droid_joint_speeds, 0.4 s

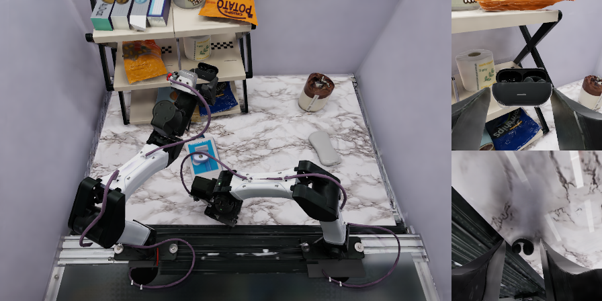R joints 72 115 79 -52 1 5, 103 20 13, 2 4 -100, 92 -40 0, 41. L joints -26 80 53 46 -2 0, 416 108 364, 86 -39 33, -41 -91 0, 69. Camera -184 54 959, 50 -1 -86, -1 -100 1

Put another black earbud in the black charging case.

[0.00, 0.00, 0.00, 0.00, 0.00, 0.00, 0.72, 0.00, 0.00, 0.00, 0.00, 0.00, 0.00, 0.73]
